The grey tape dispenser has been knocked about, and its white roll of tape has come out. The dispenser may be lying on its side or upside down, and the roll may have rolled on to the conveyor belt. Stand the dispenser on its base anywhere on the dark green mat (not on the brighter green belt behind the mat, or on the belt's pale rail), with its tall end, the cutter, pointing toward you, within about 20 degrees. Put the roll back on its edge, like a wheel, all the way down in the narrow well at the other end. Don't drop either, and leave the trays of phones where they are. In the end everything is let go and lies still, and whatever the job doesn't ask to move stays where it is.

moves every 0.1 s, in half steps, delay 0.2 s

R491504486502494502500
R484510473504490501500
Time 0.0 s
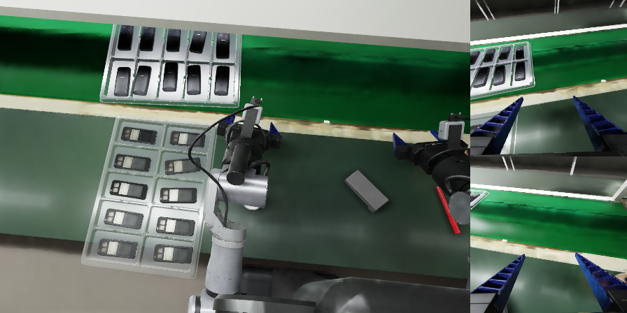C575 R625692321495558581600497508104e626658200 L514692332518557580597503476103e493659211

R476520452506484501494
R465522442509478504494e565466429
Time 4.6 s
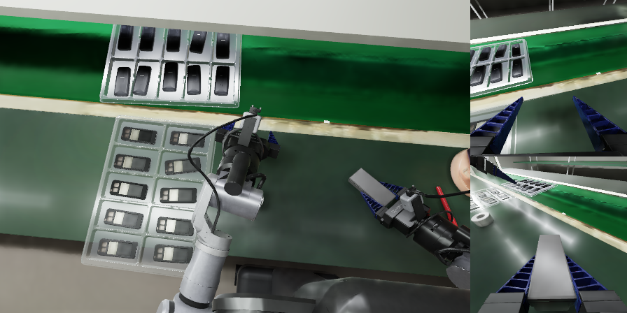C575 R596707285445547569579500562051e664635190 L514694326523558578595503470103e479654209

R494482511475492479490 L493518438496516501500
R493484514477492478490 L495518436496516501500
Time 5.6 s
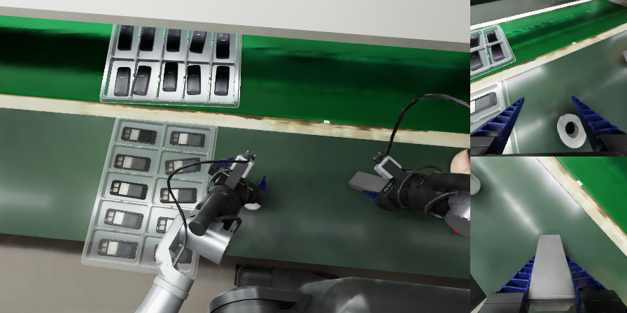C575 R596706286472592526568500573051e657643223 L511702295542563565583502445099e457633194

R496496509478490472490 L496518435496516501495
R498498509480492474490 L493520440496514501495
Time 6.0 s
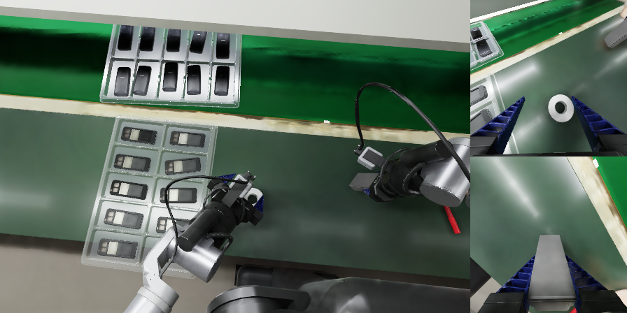C575 R596705286490599508563500577051e648641241 L511705283549565559576501435095e450623194

R506502507488494480490 L497510468497506503500
R499502504488494482490 L495510468496506501500
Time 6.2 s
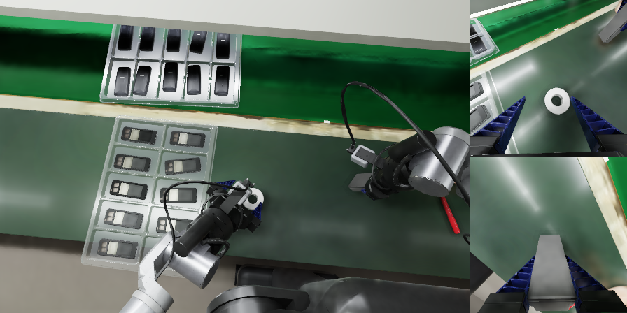C575 R595705286495600503562500578051e645639247 L510706281549565557575502434094e448621194

R498502502491496488490 L497506478498506500500
R500504502494498491490e493468536 L496508480
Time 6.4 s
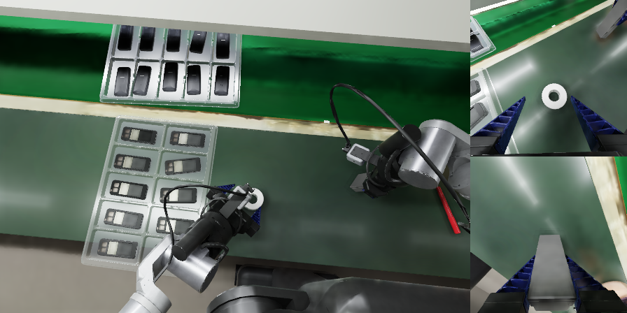C575 R595706287502600499561500579051e642637251 L510707278551566556573501432094e447619194

R500506502494498493490e498462537 L498508482498504500500
R508506507496496491490 L496508480
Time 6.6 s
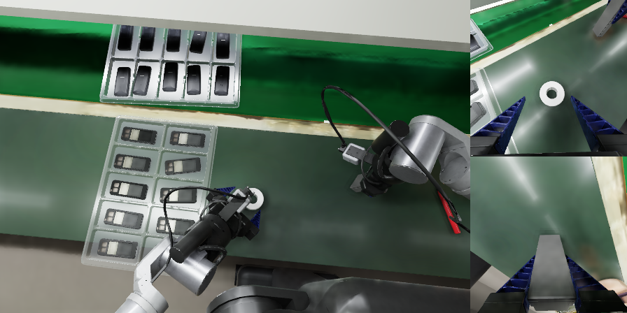C575 R594706286504600496560501580051e640635255 L510707276551566555572501431094e446617195

R503506503496498491490 L497506484498504500500
R500506502494498493490 L496506482
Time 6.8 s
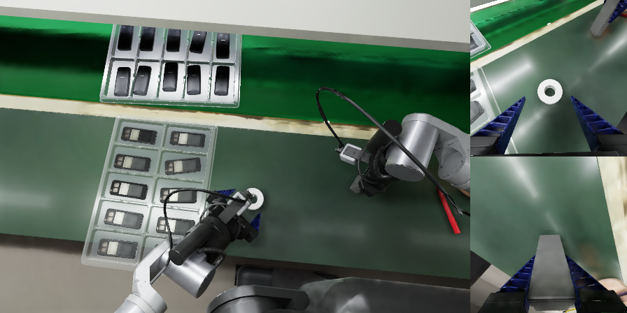C575 R596707287508600494559500581051e639632257 L510708275552566554571501430094e445616196

R500504502497498495490e491472526 L497506486
Re499472523 L498506490
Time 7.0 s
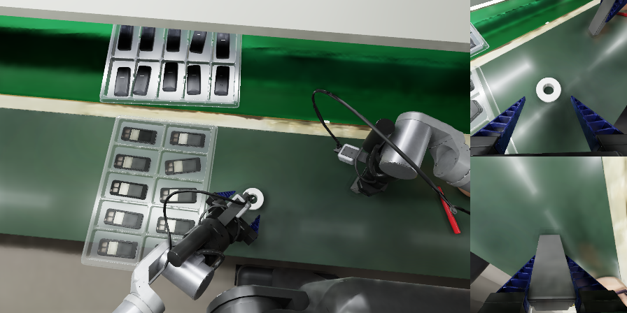C575 R595708287510599493559500581051e638631259 L510708273553567553570501429094e445615196

R504498507 L499504496
R503500503
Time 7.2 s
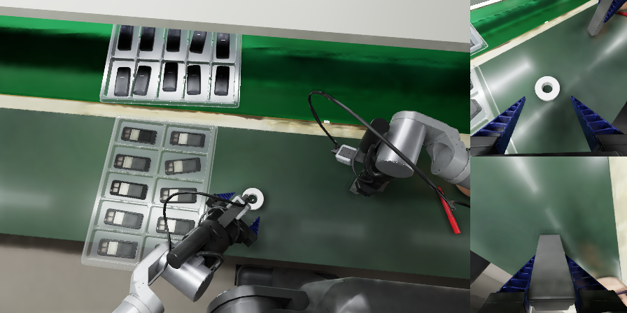C575 R595708286511599492558500582051e637629261 L510709272553567553570501429094e445615196

hold
hold
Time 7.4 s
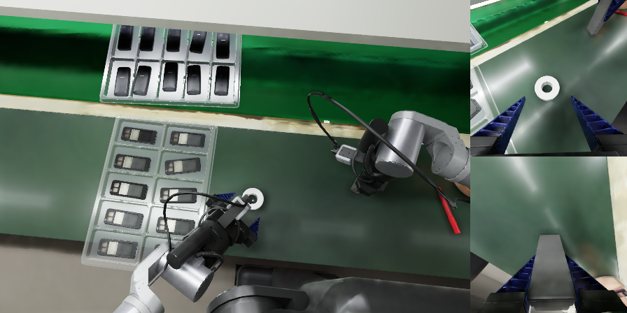C575 R595708287512599492558500581051e637629261 L510709272553567553570501429094e445615196

hold
hold
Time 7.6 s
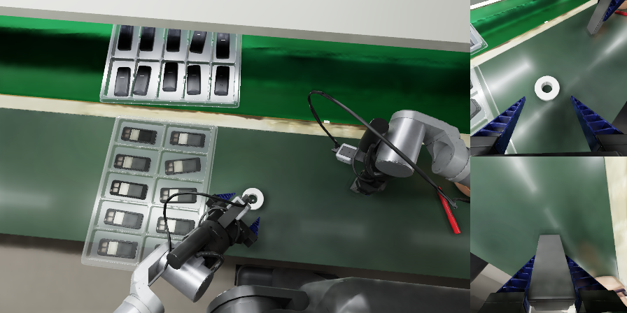C575 R596708287512599492558500581051e637629261 L510709272553567553570501429094e445615196

hold
R500502500
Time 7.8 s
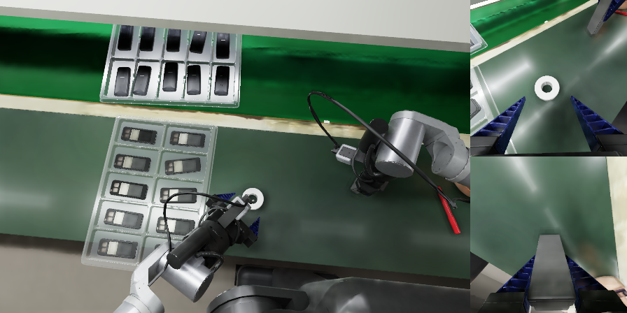C575 R595708287512599492558500581051e637629261 L510709272552567553570501429094e445615196

R502504500
R502504500
R502506500e503480514
R502506500500500500521e503480514
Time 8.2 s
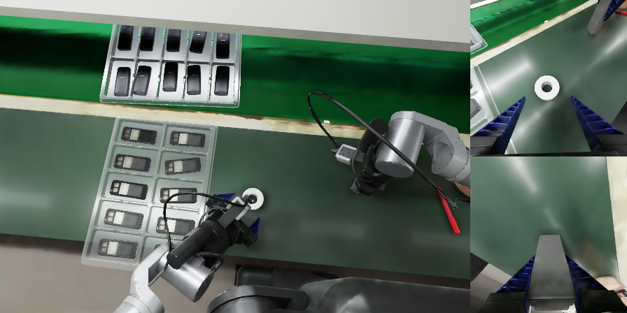C575 R595708287512599492558500581051e637628261 L510709272552567553570501429094e445615196

R505500503500500498521
R500500500500500498518
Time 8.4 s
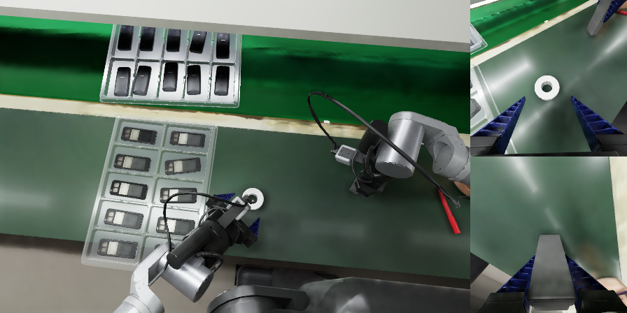C575 R596709287511599492558500581053e638627262 L510709272552567553570501429094e445615196

hold
hold
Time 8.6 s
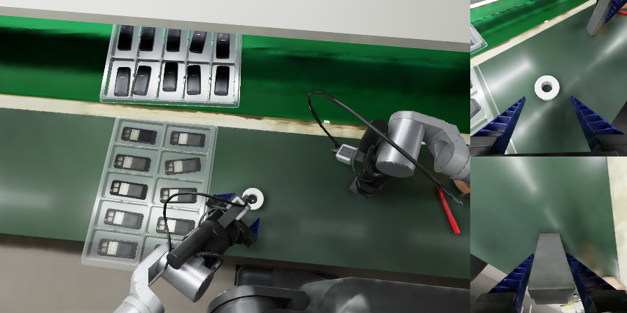C575 R596709287512599492558500581069e638626263 L510709272552567553570501429094e445615196

hold
hold
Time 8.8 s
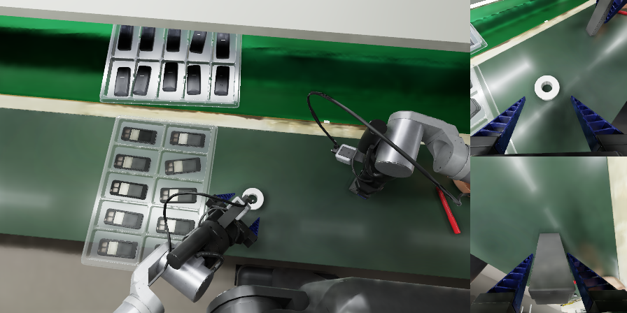C575 R596709287512599492558500581071e638626263 L510709272552567553570501429094e445615196

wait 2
R500500500504500507500
R500500500509500512500
R500500502515500521500
R496500501518500529500
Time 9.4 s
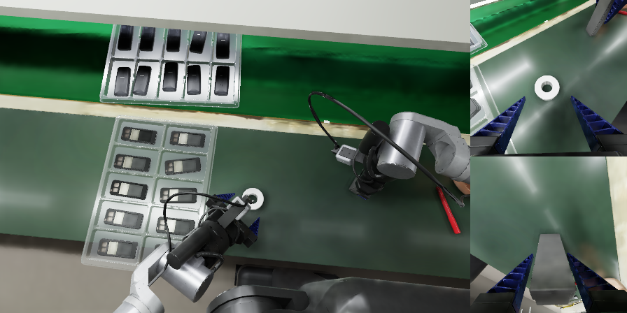C575 R596709287509599494558500581071e640626262 L510709272552567553570501429094e445615196

R500500498521500530500
R495500497521500530500
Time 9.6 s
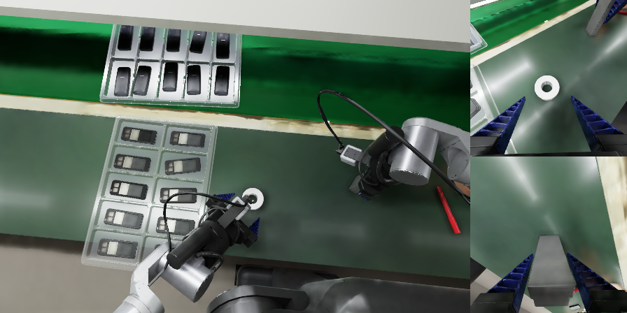C575 R596709288498600502558500581071e648626257 L510709272552567553570501429094e445615196

R495500497521500530500 L506508509
R497500497521500530500 L514518517
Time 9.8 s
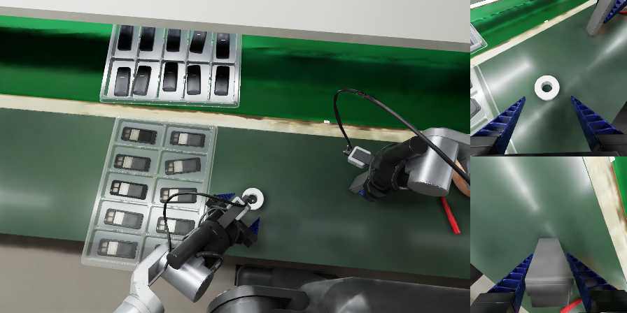C575 R595709288487599510559500581071e655626251 L510709272552567553570501429094e445616196

R499500496516500525500 L519522523
R499498496512500520500 L517522521
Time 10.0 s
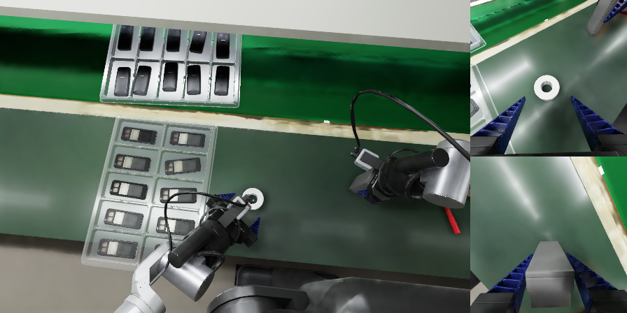C575 R595709288479597516559499581071e660626246 L510710273552567552571500429094e445617196

R498498500511500514500 L514520517
R500500498508498510500 L512516516
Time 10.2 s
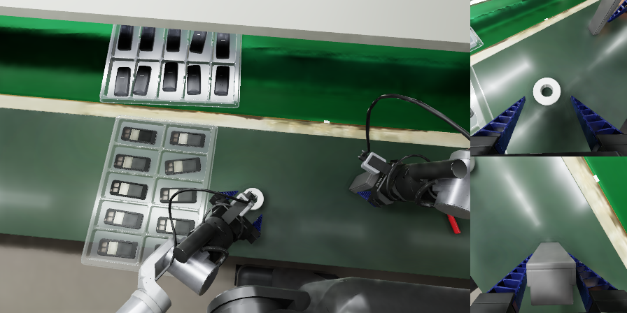C575 R594709288470593522559500581071e665625240 L513713275552567552571500429094e447621197

R500498498506498509500 L509512512
R502498500503500505500 L504506509
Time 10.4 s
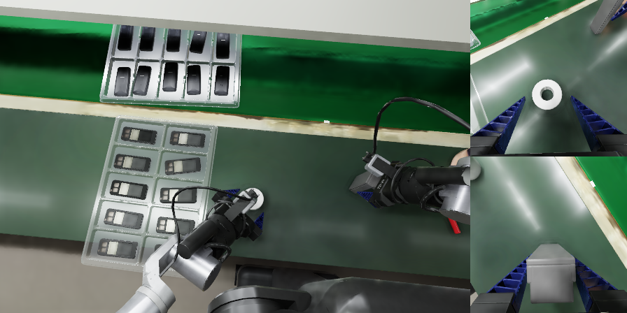C575 R594709288466591525558500581071e667625237 L514715277552567552571500429094e448624198

R500498500506500509500 L506506507
R500498502509500514500 L506508507
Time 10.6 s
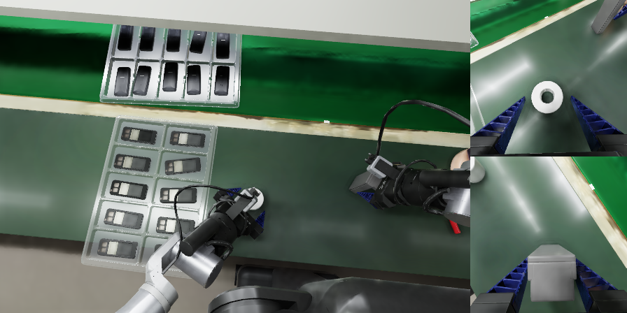C575 R594709287464590526558500581071e668625235 L514716277552567553571500429094e449625199

R503502497509500514500 L508510507
R502500500511500514500 L506510509
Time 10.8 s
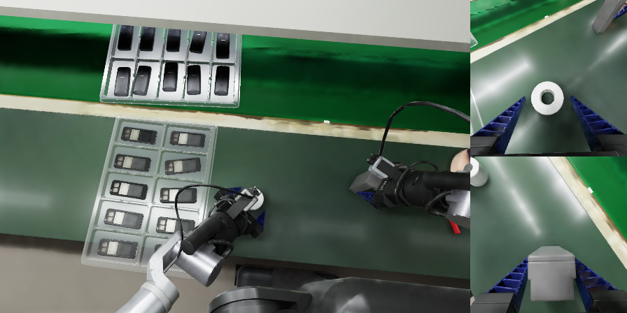C575 R594709288459587529558501581071e670624233 L515717278552567552571500429094e449626199

R500500500517500521500 L506504507500502500460
R500498500520500526500 L501500504500502500460
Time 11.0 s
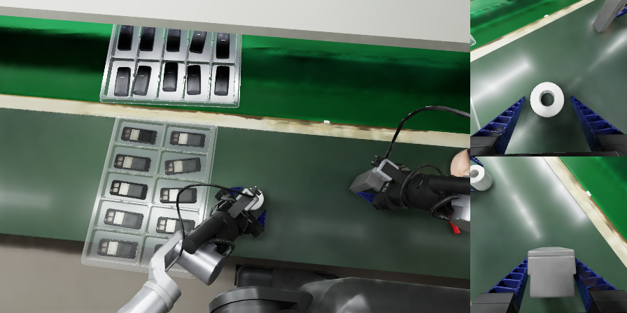C575 R594709288456584531558501581071e671624230 L515718278552567553571500429094e450627199

R508504498518502529500 L500498502500502500460
R506504499520502528500 L500500502500500500460
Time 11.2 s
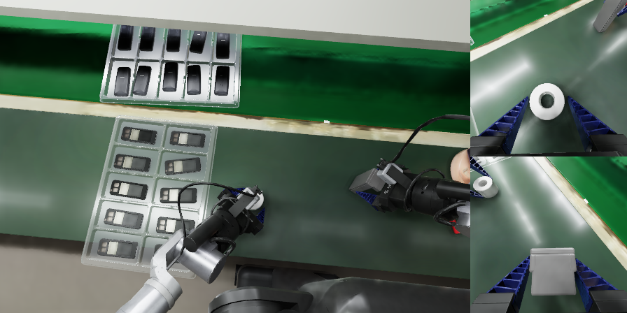C575 R593708288446575538558500582071e674623224 L516718279553567552570500429063e450628200

R507506496517502523500 L500500502500500500460
R505506495512500520500 L500498502500500500460
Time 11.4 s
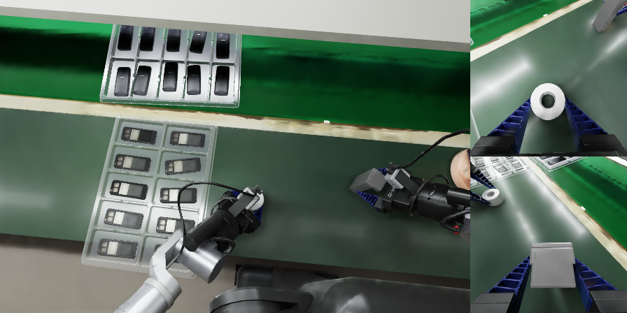C575 R593708289439566544558500581071e675622221 L516718279553567552570500428063e449627201

R508504500506500511460
R509504502502500502460
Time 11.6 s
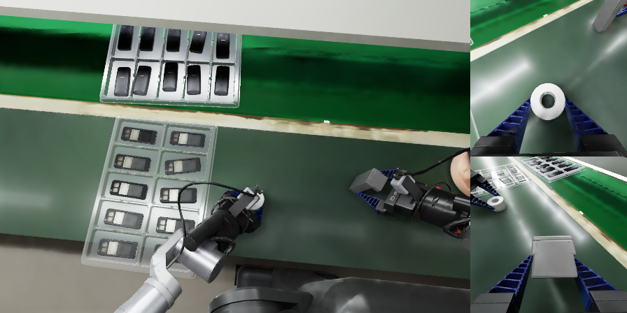C575 R593708288435560546558501581071e675622220 L516718279553567552570500428063e449627201

R503498503502500500460
R502498502502500500460
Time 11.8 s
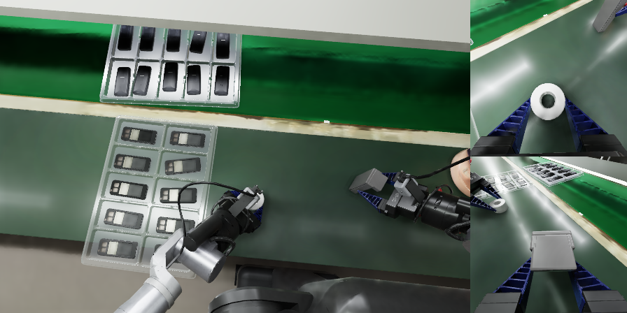C575 R593709288433557547558501581050e676620222 L516718279553567552570500428063e449627201

R500500502500500500460
R500500502500500500460
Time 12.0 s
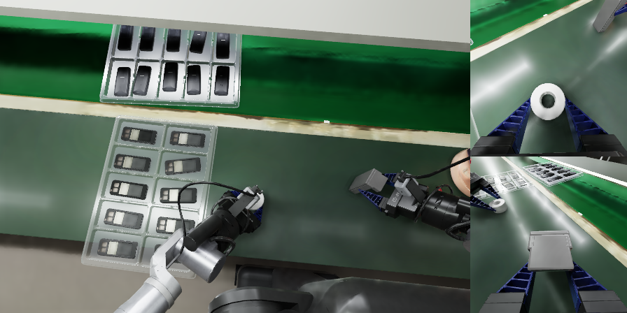C575 R594709288433557547558501581050e676620222 L516718279553567552570500428063e449627201

hold
hold
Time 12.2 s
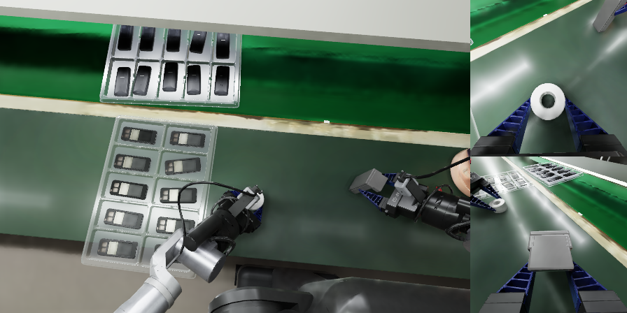C575 R593709288433557547558501581050e676620222 L516718279553567552570500428063e449627201

hold
hold
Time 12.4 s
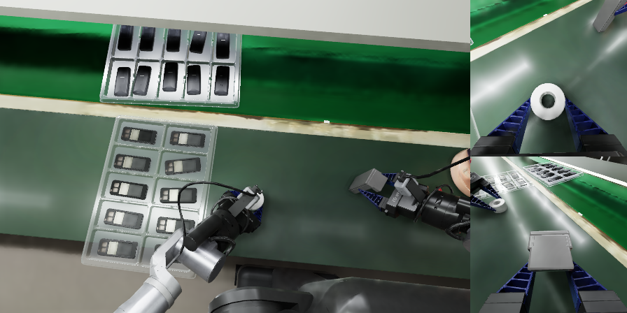C575 R593709288433557547558501581050e676620222 L516718279553567552570500428063e450628200

R493482504499494494490 L500484508498494502490
R485464507496488491490 L501466516495488505490
R476456513499480484490 L505456525488478502490
R470460514502474479490 L506458529484472501490
